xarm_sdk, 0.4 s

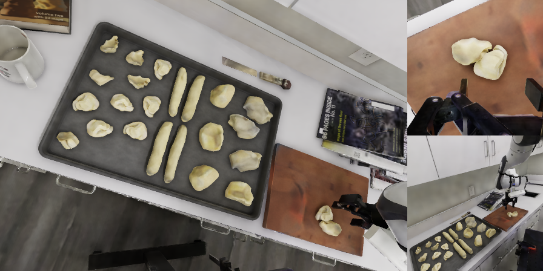R 343 -427 99, -1 1 -100, 69 72 0, 73. Camera 449 200 724, 19 -32 -93, -7 -95 32
arm.set_servo_cartesian([342.6, -427.2, 98.9, -180.0, -0.8, 136.4])
arm.set_gripper_position(713)

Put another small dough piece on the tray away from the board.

arm.set_servo_cartesian([342.1, -427.7, 45.3, -180.1, 0.1, 137.9])
arm.set_gripper_position(707)
